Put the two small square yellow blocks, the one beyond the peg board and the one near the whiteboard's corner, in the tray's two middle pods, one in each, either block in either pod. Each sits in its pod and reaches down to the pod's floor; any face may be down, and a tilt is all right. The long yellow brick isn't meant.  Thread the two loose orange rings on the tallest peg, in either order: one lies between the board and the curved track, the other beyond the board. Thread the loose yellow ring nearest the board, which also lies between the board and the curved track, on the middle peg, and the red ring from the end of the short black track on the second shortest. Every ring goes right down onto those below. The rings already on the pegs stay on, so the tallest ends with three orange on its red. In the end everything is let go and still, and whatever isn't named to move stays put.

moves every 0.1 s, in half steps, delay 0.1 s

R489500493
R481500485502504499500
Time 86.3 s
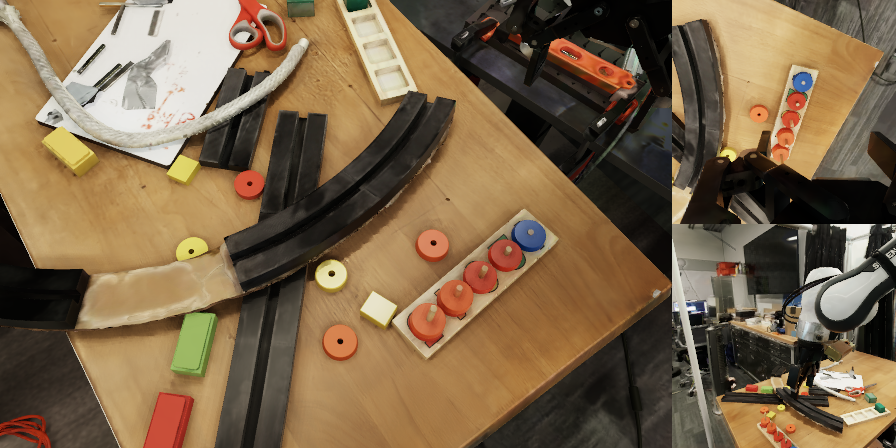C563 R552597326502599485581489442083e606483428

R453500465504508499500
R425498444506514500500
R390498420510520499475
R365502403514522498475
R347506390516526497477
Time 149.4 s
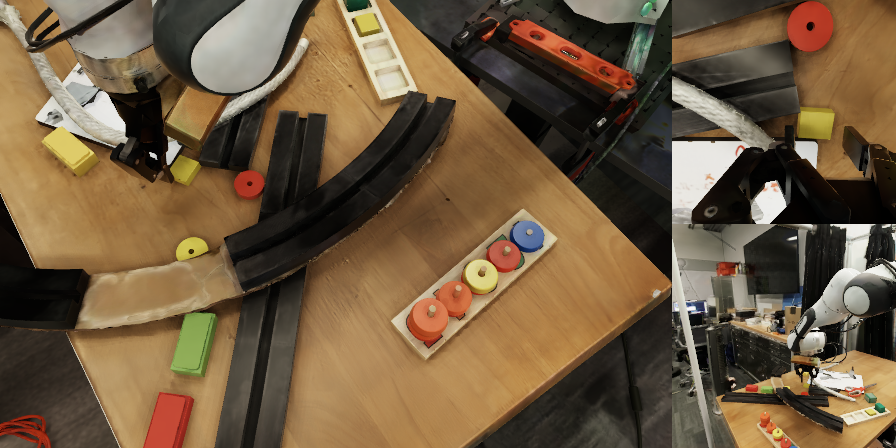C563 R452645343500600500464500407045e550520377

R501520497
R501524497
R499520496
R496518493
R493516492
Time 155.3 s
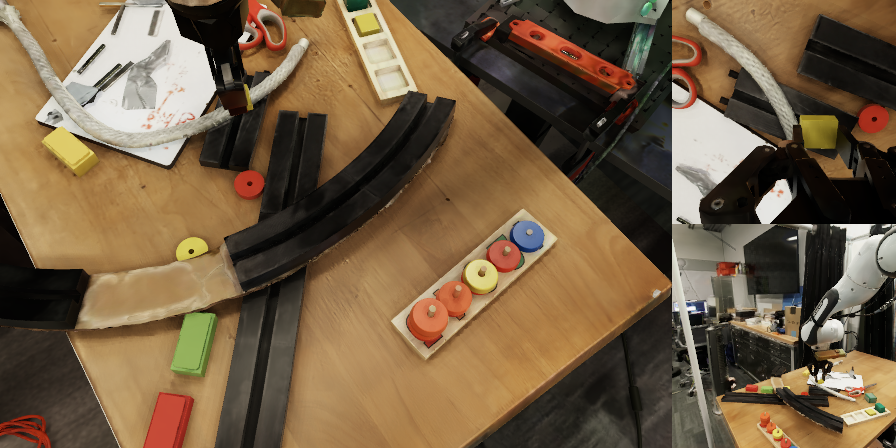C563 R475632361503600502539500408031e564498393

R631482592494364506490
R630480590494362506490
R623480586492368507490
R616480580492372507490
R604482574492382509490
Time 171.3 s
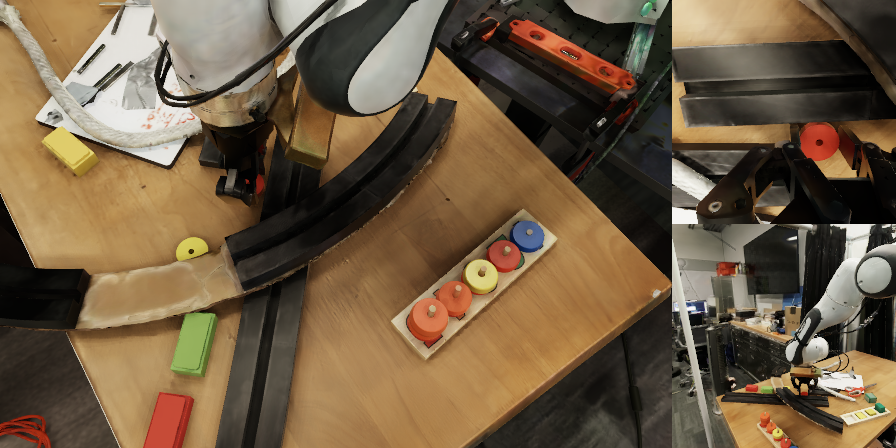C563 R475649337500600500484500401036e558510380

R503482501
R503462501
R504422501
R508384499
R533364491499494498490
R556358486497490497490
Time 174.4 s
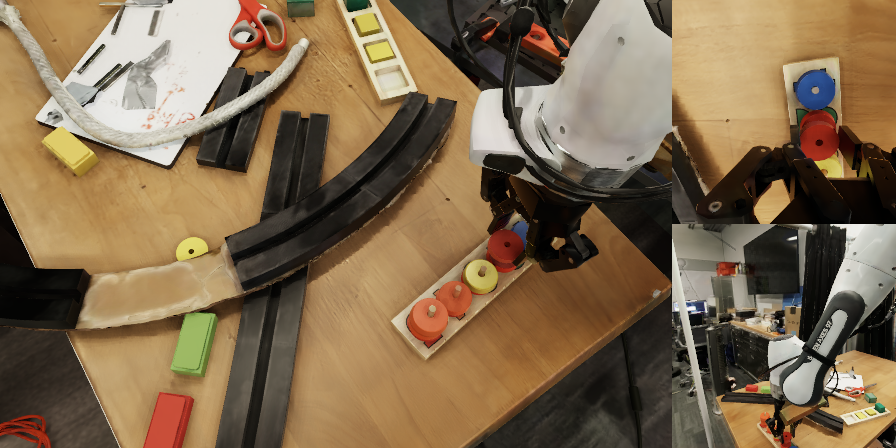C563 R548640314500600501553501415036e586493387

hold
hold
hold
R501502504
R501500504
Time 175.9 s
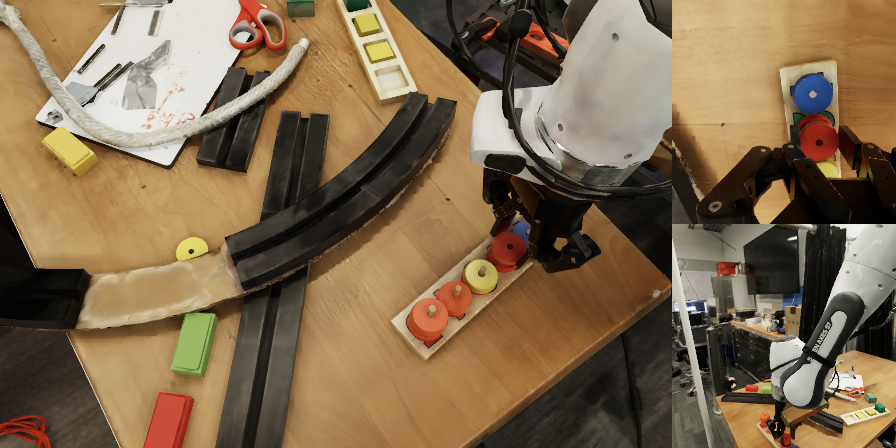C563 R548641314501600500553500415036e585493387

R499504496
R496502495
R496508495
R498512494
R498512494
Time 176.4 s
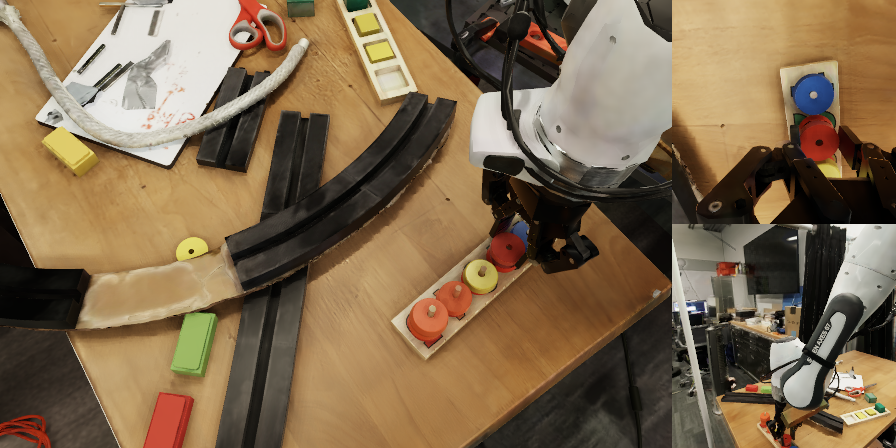C563 R548642314501600500553500415036e585493386

R498508494
R496504495
R496502493
R496502495
R496502495
R496502495
R498502494
R498502494
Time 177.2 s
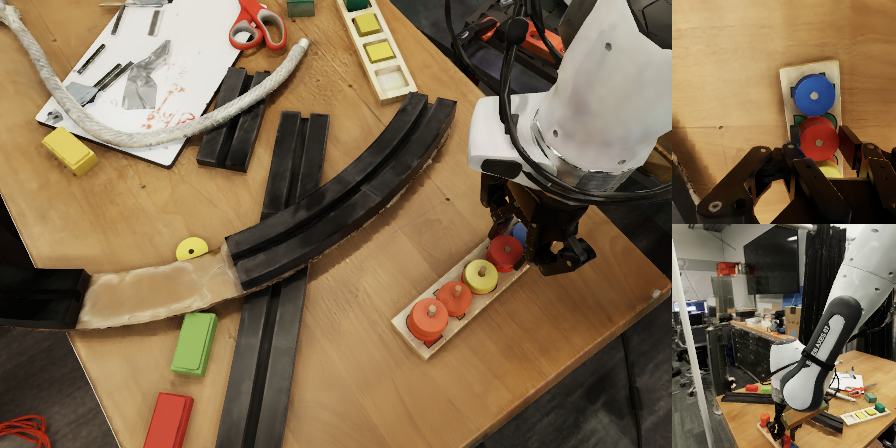C563 R548643314500600500553500415036e585494385

hold
hold
R500500500500500500520
R500500500500500500520
R500500500500500500520
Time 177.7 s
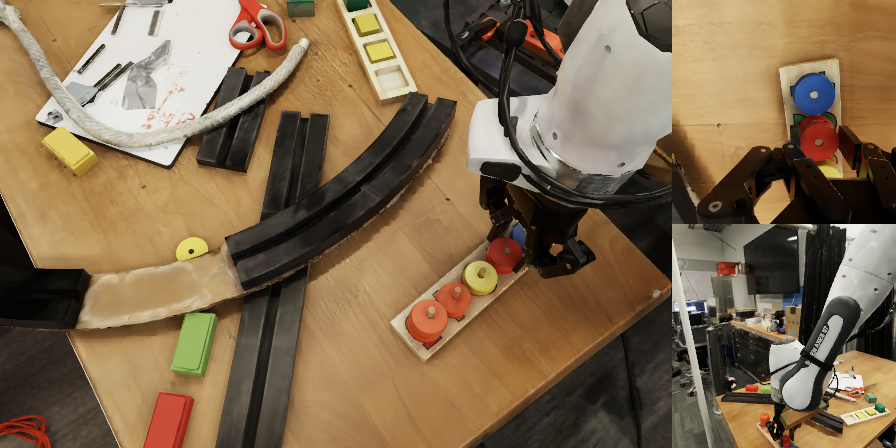C563 R548643313500600500553500415042e585494385

R501500502500500500513
hold
R501494502
R501494502
R501494502
R501494502
R501494502
R501494502
R501494502
R501494502
R501496502
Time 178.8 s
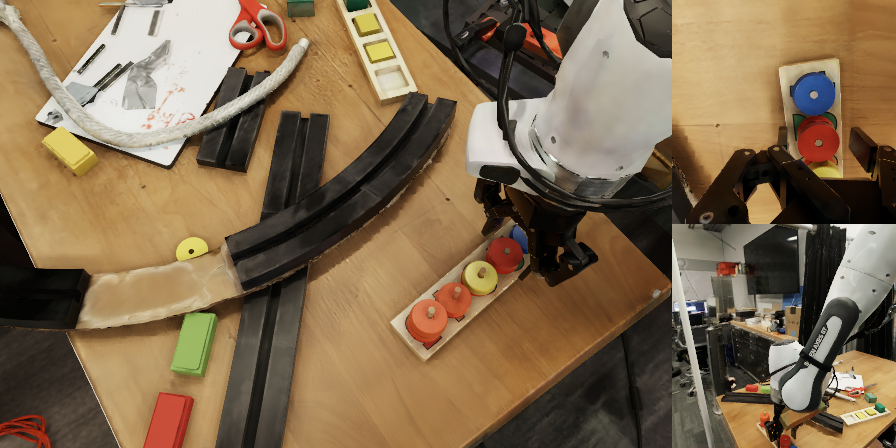C563 R548643313500600500553500415056e585494385

R501498504
R502498506
R502500506
R504500505
R504500505
R501500504
hold
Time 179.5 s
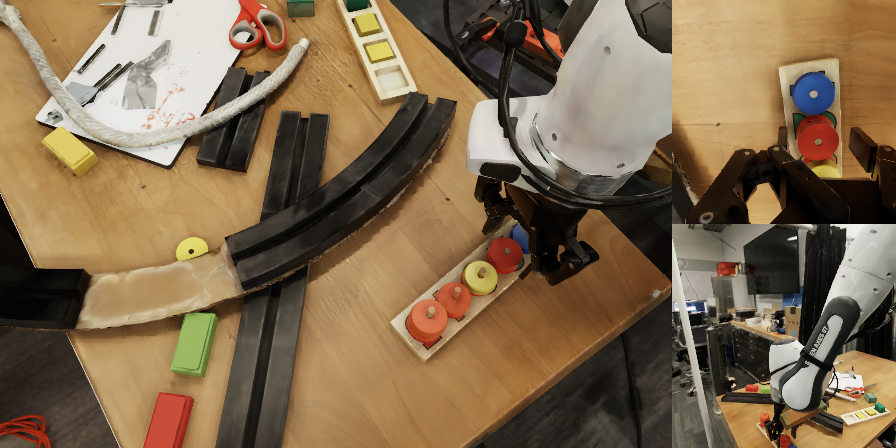C563 R548643313500600500553499415056e585494385

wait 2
R500484500
R500466500
R500428500
R501394504
R502368506503500501528
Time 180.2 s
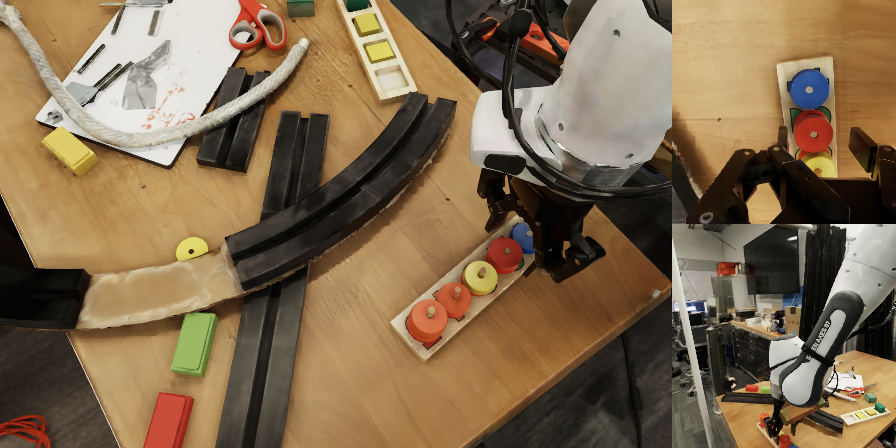C563 R548637312501600498553498415056e587492390

R499354509503500501528
R497376509505500503526
R495402510505502503516
R492444509505502503507
R491476505505504503500
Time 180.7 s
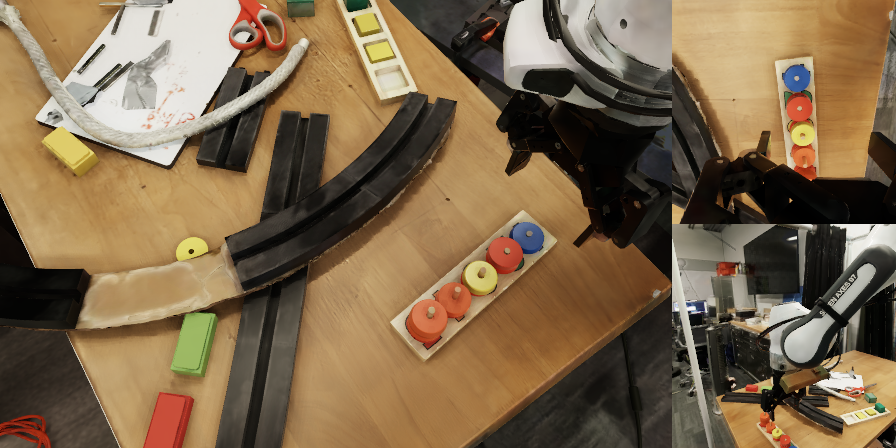C563 R549615313502600497555496416083e591486404

R489496504508504504500
R489504504508504504500
R490504501508504504500
R490504501508504504500
R491504499505502503500
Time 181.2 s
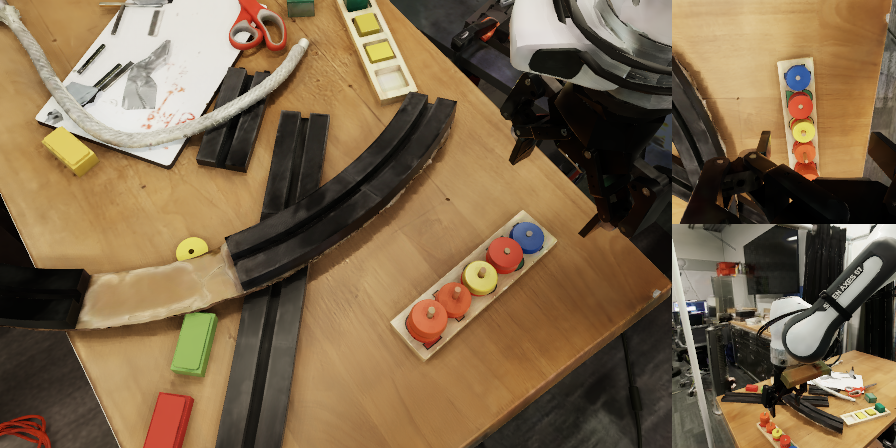C563 R549614314501600498554498416083e592485406

R492502494
R495502491
R498504492
R500504494
R501502496
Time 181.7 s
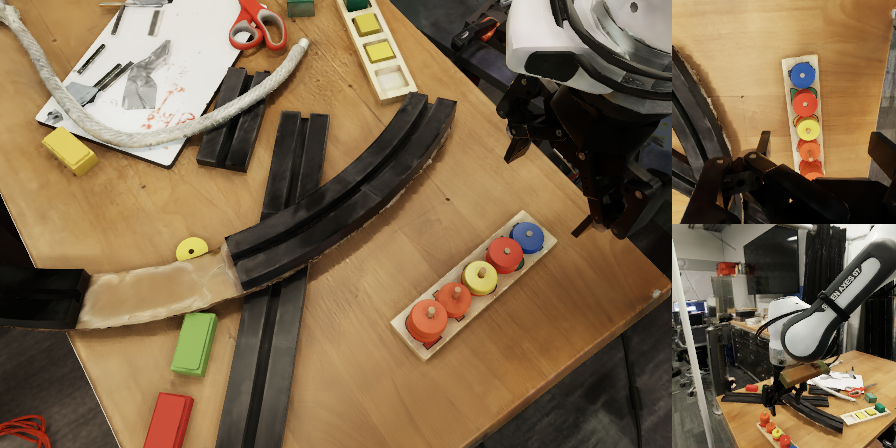C563 R548614313500600500554500416083e592486405

hold
hold
hold
hold
hold
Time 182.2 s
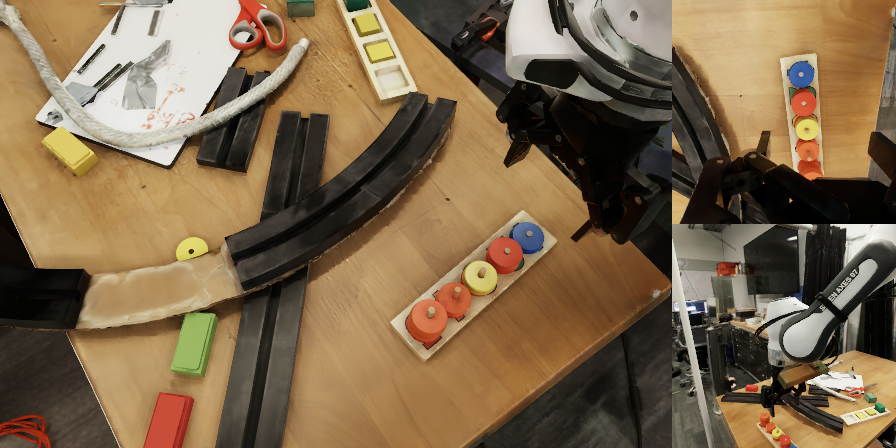C563 R548615313500600500554500416083e591486404

hold
hold
hold
hold
hold
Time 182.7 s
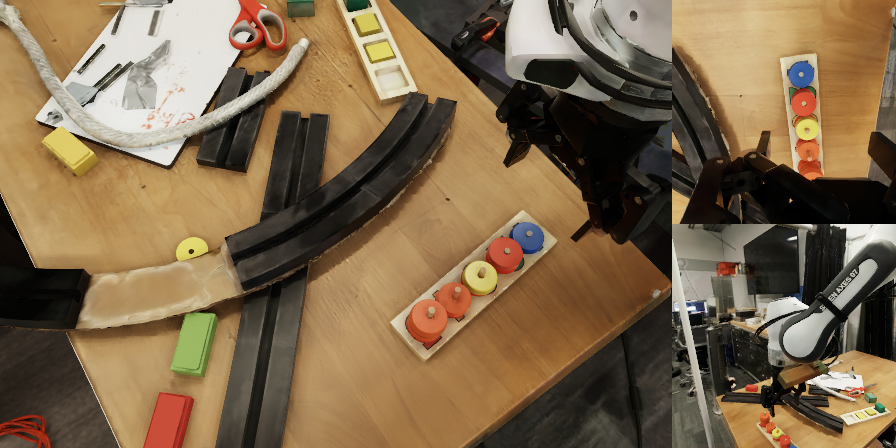C563 R548615313500600500554500416083e591486404

hold
hold
hold
hold
hold
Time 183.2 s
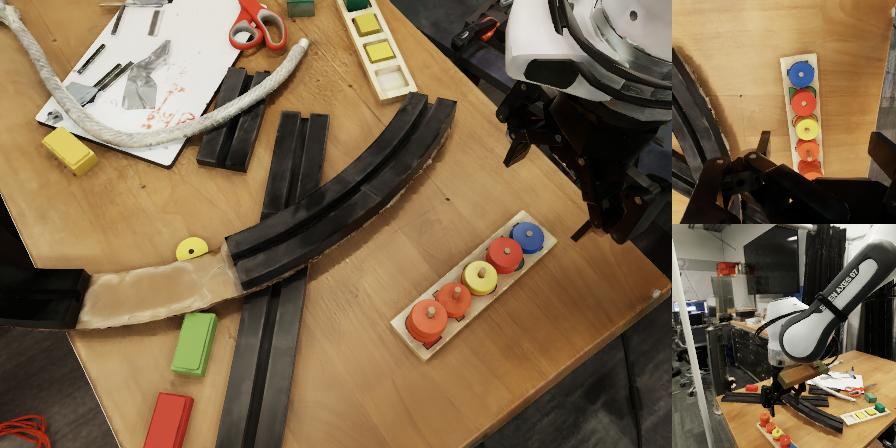C563 R548615313500600500554500416083e591486404

done
